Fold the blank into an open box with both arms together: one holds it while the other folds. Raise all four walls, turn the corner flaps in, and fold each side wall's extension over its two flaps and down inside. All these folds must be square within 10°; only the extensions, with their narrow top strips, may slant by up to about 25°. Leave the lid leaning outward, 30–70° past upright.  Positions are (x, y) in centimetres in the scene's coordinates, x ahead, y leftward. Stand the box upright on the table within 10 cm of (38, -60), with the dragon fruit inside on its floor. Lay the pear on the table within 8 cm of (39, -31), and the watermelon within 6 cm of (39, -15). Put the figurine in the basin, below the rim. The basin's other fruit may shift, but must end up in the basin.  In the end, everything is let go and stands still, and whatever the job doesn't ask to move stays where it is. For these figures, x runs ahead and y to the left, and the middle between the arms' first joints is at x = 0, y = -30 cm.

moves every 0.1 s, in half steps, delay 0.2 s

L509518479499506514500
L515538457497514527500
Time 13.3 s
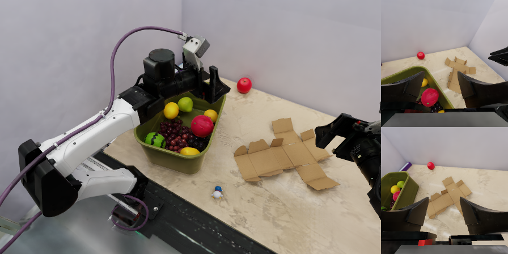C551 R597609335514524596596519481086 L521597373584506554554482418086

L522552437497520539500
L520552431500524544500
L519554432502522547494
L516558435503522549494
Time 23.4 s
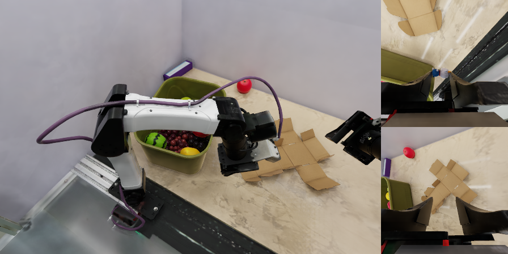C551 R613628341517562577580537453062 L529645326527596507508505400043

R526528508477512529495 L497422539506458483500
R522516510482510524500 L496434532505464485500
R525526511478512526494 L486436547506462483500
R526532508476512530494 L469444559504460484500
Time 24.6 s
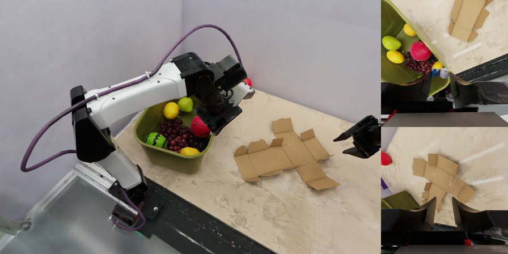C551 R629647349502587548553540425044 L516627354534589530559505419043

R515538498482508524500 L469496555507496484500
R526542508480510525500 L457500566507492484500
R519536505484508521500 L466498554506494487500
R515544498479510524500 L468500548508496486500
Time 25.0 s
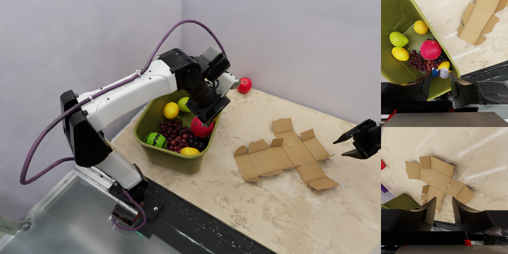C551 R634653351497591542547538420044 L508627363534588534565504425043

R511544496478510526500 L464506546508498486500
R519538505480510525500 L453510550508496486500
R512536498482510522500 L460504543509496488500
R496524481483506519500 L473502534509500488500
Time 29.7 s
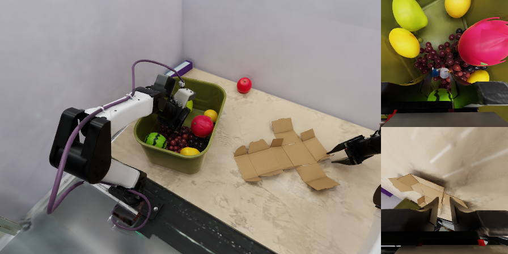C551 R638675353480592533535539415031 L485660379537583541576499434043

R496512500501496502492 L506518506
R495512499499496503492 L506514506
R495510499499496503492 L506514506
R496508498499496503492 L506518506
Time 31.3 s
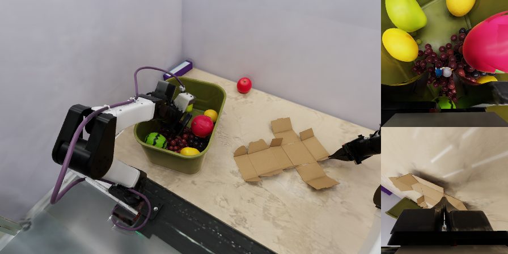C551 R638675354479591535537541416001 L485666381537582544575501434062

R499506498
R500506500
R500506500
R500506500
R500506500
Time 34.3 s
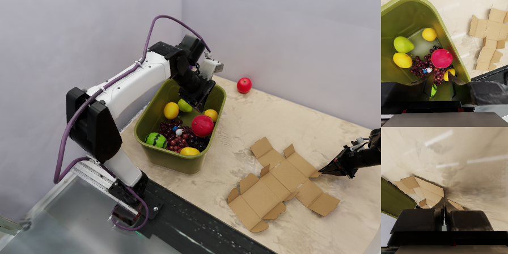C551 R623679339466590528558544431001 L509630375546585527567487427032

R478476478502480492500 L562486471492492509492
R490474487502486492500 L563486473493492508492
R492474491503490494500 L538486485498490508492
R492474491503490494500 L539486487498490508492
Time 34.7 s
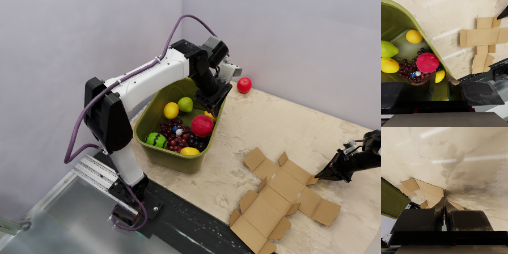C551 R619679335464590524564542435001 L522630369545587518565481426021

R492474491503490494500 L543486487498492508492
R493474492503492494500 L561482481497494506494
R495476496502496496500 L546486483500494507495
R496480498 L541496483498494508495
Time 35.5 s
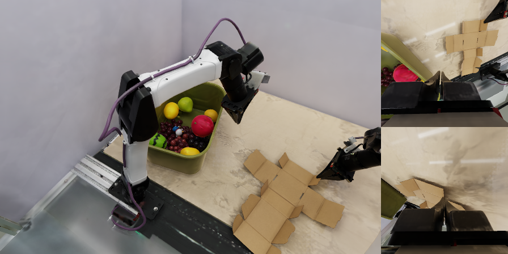C551 R619677334468592523569540439001 L542632361544589508563475427000

R496498500 L552542482495498503500
R496498500 L557544486496498500500
R496498500 L559550490497500499500
R496498500 L561556490496500498500
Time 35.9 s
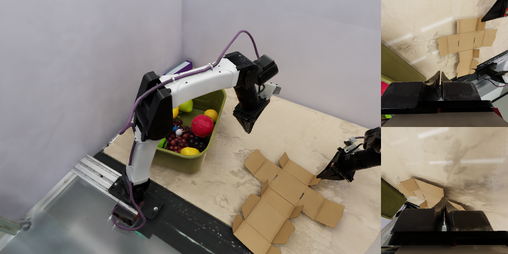C551 R619677334468592524569540439001 L551640357542591500563471428000

R496498500 L545536497
R496498500 L545534495499498498500
R496498500 L547538494499500498500
L556552489497500499500
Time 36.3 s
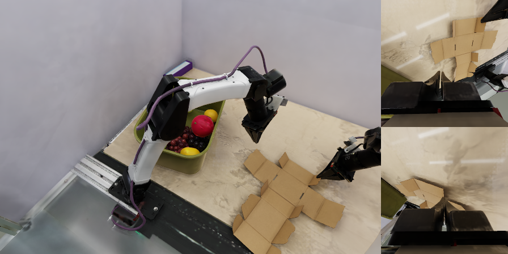C551 R619676334467592524569540439001 L560649354542591494561467428000

L547536494
L546534497501500497500
R506502506 L547530501503500494500
R508502509 L554540501502500492500
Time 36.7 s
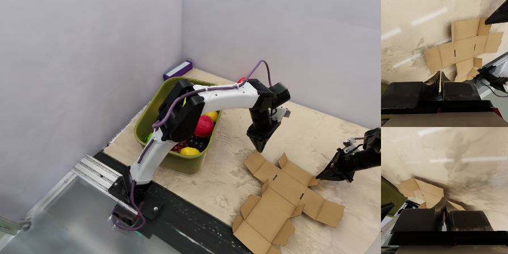C551 R617676333465591522568541439001 L566662350539591488561464429000

R508502509 L547558498504498495500
R507502508 L538562499505498497500
R507502508 L531554501507498496500
R507502508 L523544503508496498500
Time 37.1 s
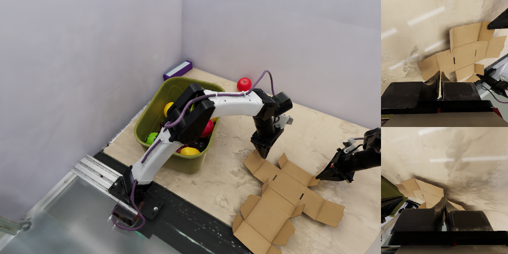C551 R617676333465591522568541439001 L571670349541590485560461430000

R507502508 L517534506508496498500
R507502508 L514528508509496499500
R506502506 L508522509509496499500
R505502504 L505520509507498500500
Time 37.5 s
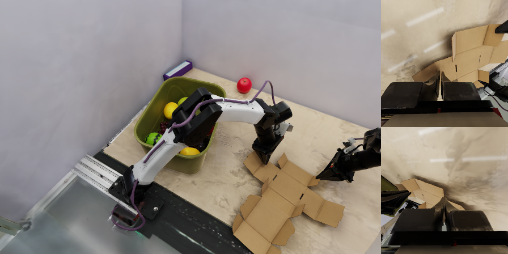C551 R617676333465591522568541439001 L574678348542589485559460430000

R505502504 L501514509508498502500
R504502502 L501512511508498502500
L501514509508498502500
L499516510508498502500
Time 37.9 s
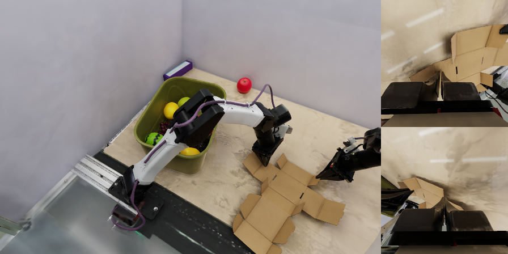C551 R617676333465591523568541439001 L575681348543589485559460430000

L498520508506498503500
L498516508507498505500
L498512508507498505500
L496510509507496505500
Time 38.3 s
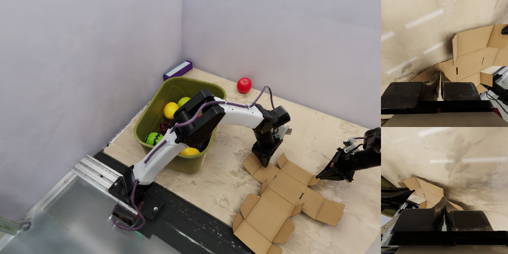C551 R618676333466591523568541439001 L575683348544588485558459430000

L496508509507496505500
L496508509507496505500
L496508509507498505500
L494508510507498505500
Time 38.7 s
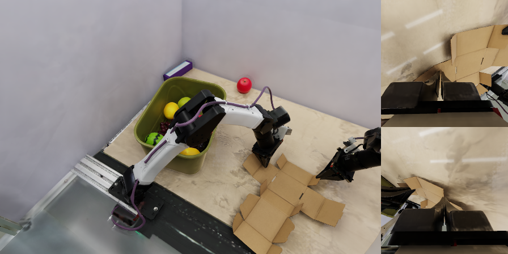C551 R618676333466591523568541439001 L576683348545588485558459430000

L495508507507498505500
L495506507507498505500
L495506507506498506500
L495506507505498504500
L495506507505498504500
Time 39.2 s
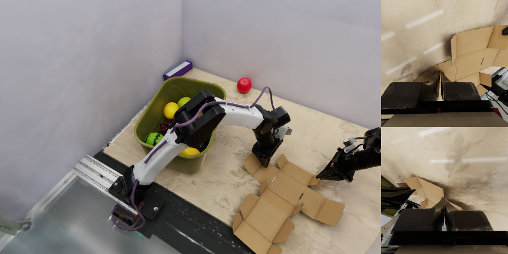C551 R618676333466591523568541439001 L576683348544588486559459430000

L495506507505498504500
L495506507505498504500
L495506507505498504500
L495506507505498504500
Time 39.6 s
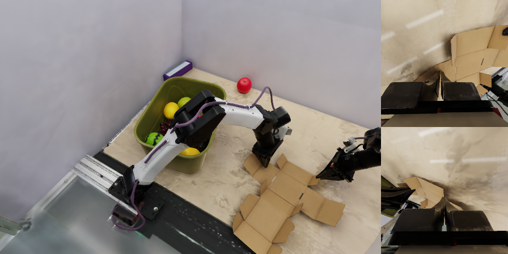C551 R618676333466591523568541439001 L576683348544589486559460430000

L495506507505498504500
L495506507
L495506507
L495506507
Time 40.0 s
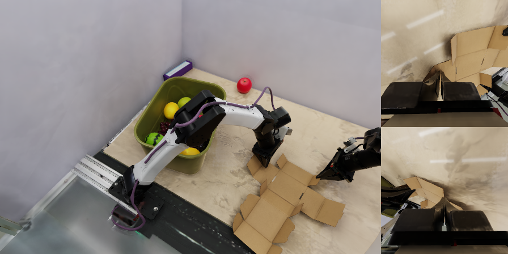C551 R618676333466591523568541439001 L576683348544589487559460430000

L495506507
L495506507
L495506507
R500500500500500500521 L495506507
R500500500500500500521 L495506507
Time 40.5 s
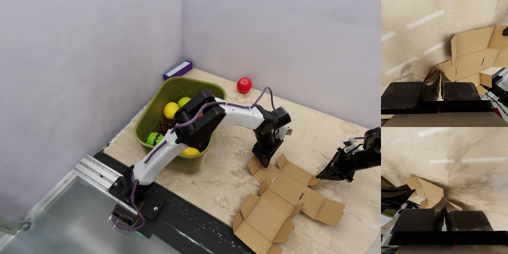C551 R618676333466591523568541439001 L576683348544589487559460430000

R499500498500500500517 L495506507
L495506507
R496502498 L495506507
R496502498 L495506507
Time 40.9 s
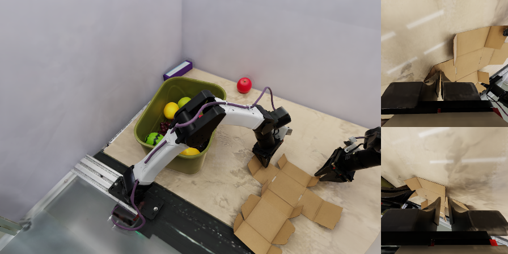C551 R618676334466591523568541439021 L576683348544589487559460430000

R496502498 L495506507
R496506498489496504500 L495506507
R494512497478494506500 L495506507
R494516497469492506500 L495506507
R485522486461490508500 L495506507
R476522474456488511500 L495506507
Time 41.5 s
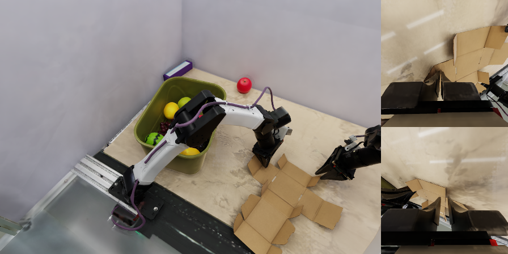C551 R620676336467592522568539438021 L576683348544589487559460430000

R474516471454486512500 L495506507
R478508469465490511500 L495506507
R478502466473492509500 L495506507
R479496464481492506495 L495506507
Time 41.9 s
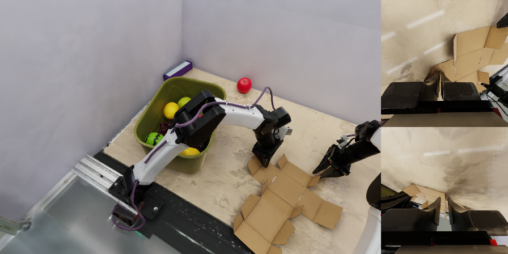C551 R619680338463593507569532435021 L576683348544589487559460430000

R485492474487494505495 L495506507
R487494482490494503490 L495506507
R489496485493494504492 L495506507
R491498489495494503493 L495506507
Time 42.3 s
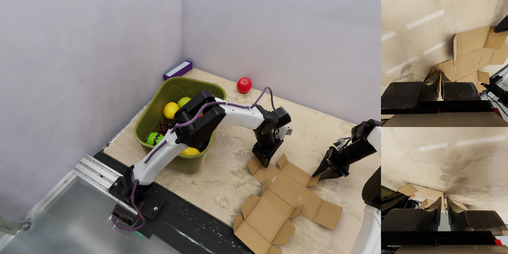C551 R618680335461592500569529434016 L576683348544589487559460430000

R493500492497496502495 L495506507
R495502496498498501495 L495506507
R499504498498498501495 L495506507
L495506507
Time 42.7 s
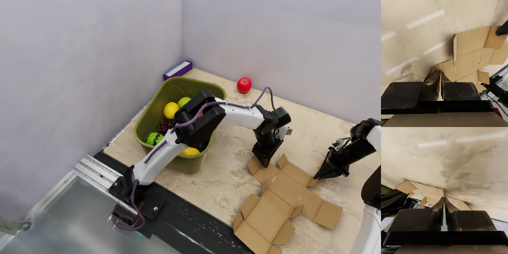C551 R617679333460592497570528435001 L576683348544589487559460430000

L495506507
L495506507
R499502498500500500505 L495506507
L495506507
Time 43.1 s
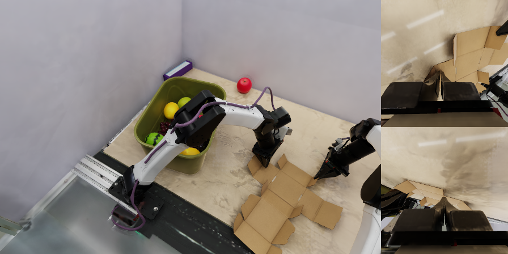C551 R617679334460592496571528435001 L576683348544589487559460430000

L495506507
L495506507
L495506507
L495506507
L495506507
L495506507
L494506506
L495506507
L495506507
L495506507
L495506507
R497496499509502488500 L495506507
R496490498517502474500 L495506507
R495484499525502463500 L495506507
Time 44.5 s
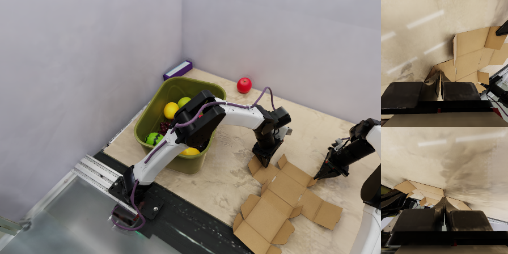C551 R617680333460592496571528435001 L576683348544589487559460430000

R497478506530502455500 L494506506
R500474516534500451500 L494506506
R500474516535502452500 L494506506
R500478516533504453500 L494506506
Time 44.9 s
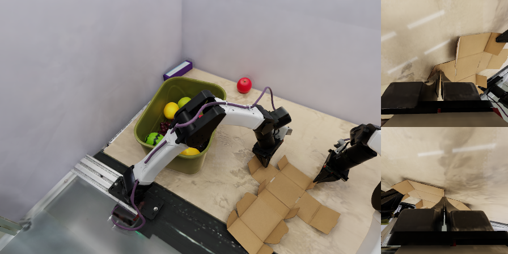C551 R615678330473596505573524436001 L576683348544589488560461430000

R499478514533504453500 L496506505
R496480514534506455500 L496506505
R496482514534506455500 L494506506
R496484514535508457500 L494506506
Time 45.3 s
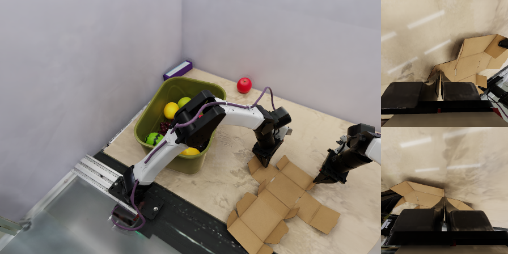C551 R613675329498598522578515439001 L576683348544589488560461430000

R495486512535510457500 L494506506
R494488510535510457500 L494506506
R493490508536512459500 L494506506
R493494508536512459500 L496506505
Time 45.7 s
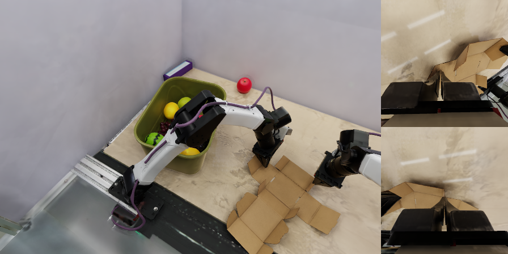C551 R611672327519591536579508439001 L576683348544589488560461430000

R493496508537514460500 L496506505
R493498508536514463500 L494506506
R493500508536516463500 L494506506
R492504507539516464500 L496506505
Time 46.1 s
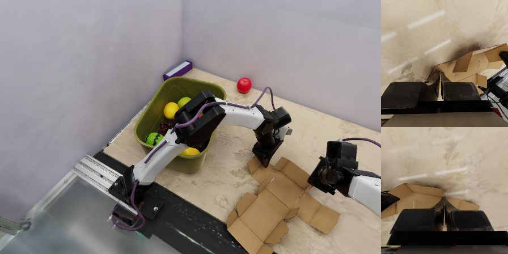C551 R609671325536580547578501438001 L576683348544589488560461430000

R493504504540516465500 L496506505
R490508499539516468500 L494506506
R489510497538514469500 L496506505
R487514494536514470500 L494506506
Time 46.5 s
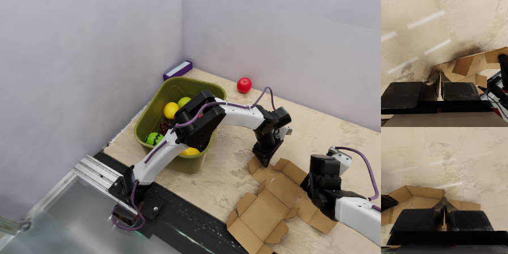C551 R608670325555560558575496433002 L576683348544589488560461430000

R486516492535514473500 L496506505
R488516495524508482500 L496506505
R493514500512504493500 L494506506
R494518501500498500516 L494506506
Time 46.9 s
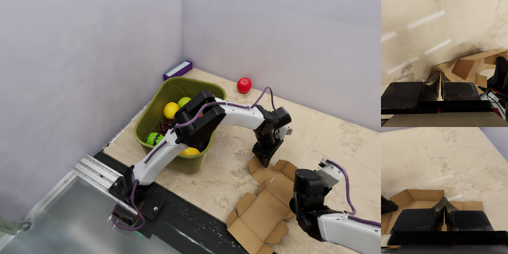C551 R606669323568536563568498427001 L576683348544589488560461430000

R495518503495496503516 L494506506
R496518500495496503513 L496506505
R497498511 L496506505
R499488514508500502500 L496506505
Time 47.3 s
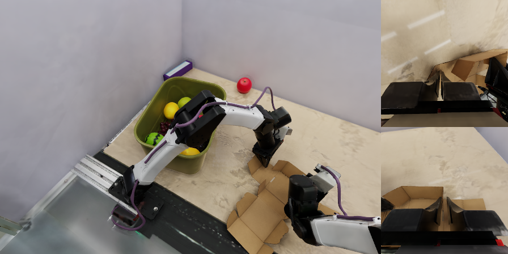C551 R605674321569536563569495427016 L576683348544589488560461430000

R501486513508500502500 L496504505
R501486513507502500500 L495504503
R482450489507498512507 L495506503
R463416464506494522507 L495506503
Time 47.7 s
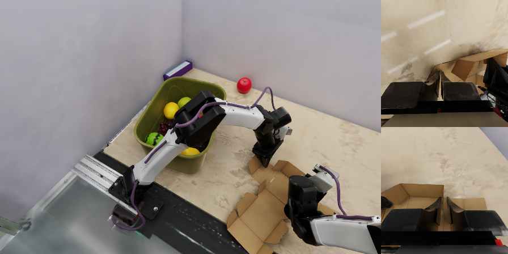C551 R605674321568537563569495428016 L576683348544589488560461430000

R450410441504488532509 L495506503
R444430426502486540505 L497504502
R461488432487488530500 L497504502
R463536420473486534500 L497504502
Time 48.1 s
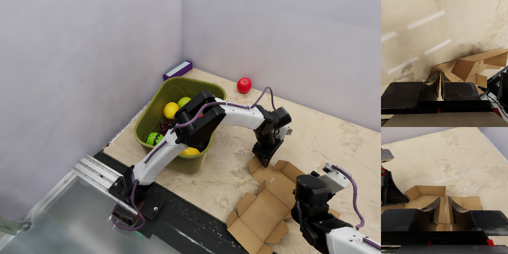C551 R600660318562536570572509431025 L576683348544589488560461430000

R458546414472482536500 L497504502
R464532429481486532500 L496504500
R460524422487484537505 L496504500
R457538412483482539505 L496506500
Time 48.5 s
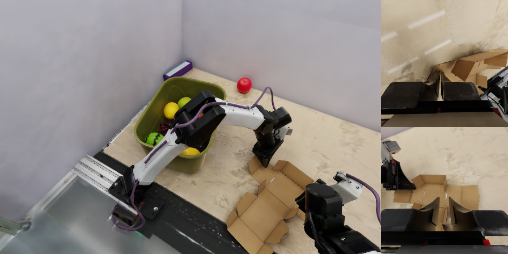C551 R594657308548549573575521437027 L576683348543589488560461430000

R464544421479486533500 L496504500
R463540415481486536500 L496504500
R461540412481484539500 L496504500
R468540424481486532500 L496504500
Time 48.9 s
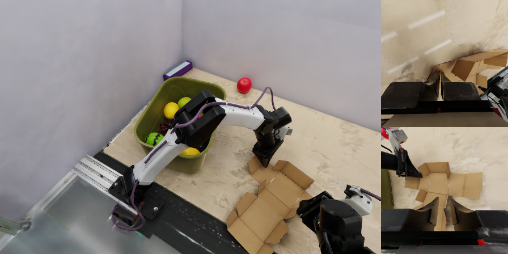C551 R588657300533555577576533444032 L576683348543589488560461430000

R464538417481486536506 L496506500
R456540415481482539506 L496504500
R464542426479486533505 L496504500
R461556448483490526500 L496506500
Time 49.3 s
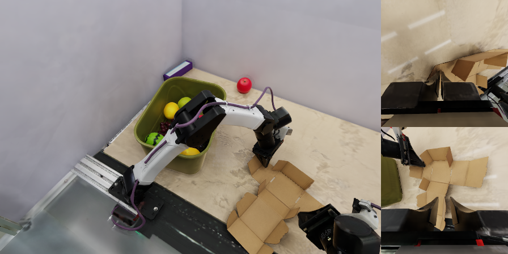C551 R584659292520560577574543448035 L576683348543589488560461430000

R455570470482492517500 L496504500
R455580482484494512500 L496504500
R465564490489498509500 L496506500
R489538501496508505500 L496506500
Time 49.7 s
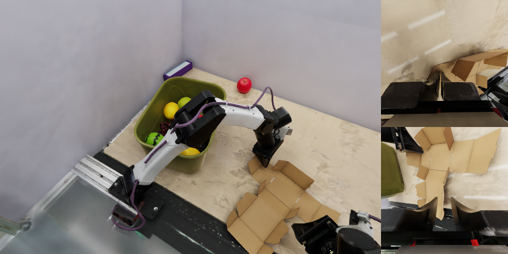C551 R579665285507566575572549450038 L576683348543589488560461430000

R501522513502512503500 L497504499
R504518519505510501500 L496504500
R502520520504508500500 L496504500
R502516515503506498500 L496504500
